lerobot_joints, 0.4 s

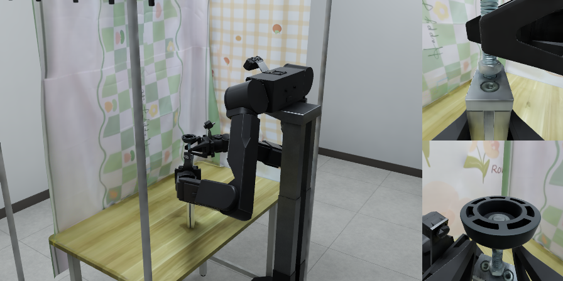R joints -3 0 57 -111 -1 -1 26, 272 186 347, 57 82 -6, 82 -57 1, 43. L joints -22 -37 -1 105 24 -45 15, 272 185 267, 55 -83 1, -83 -55 0, 30. Camera -742 1464 979, 54 -77 -34, -82 -58 0
{"right_j1.pos": -2.6, "right_j2.pos": -0.3, "right_j3.pos": 56.9, "right_j4.pos": -111.2, "right_j5.pos": -0.6, "right_j6.pos": -1.5, "right_j7.pos": 26.4, "right_grip.pos": 43, "left_j1.pos": -21.7, "left_j2.pos": -36.7, "left_j3.pos": -1.0, "left_j4.pos": 104.6, "left_j5.pos": 23.5, "left_j6.pos": -45.2, "left_j7.pos": 15.0, "left_grip.pos": 30}

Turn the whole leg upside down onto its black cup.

{"right_j1.pos": -13.7, "right_j2.pos": 5.6, "right_j3.pos": 55.4, "right_j4.pos": -109.2, "right_j5.pos": -18.9, "right_j6.pos": 10.6, "right_j7.pos": 28.8, "right_grip.pos": 44, "left_j1.pos": -21.9, "left_j2.pos": -36.8, "left_j3.pos": -1.1, "left_j4.pos": 104.8, "left_j5.pos": 23.6, "left_j6.pos": -45.3, "left_j7.pos": 14.7, "left_grip.pos": 0}
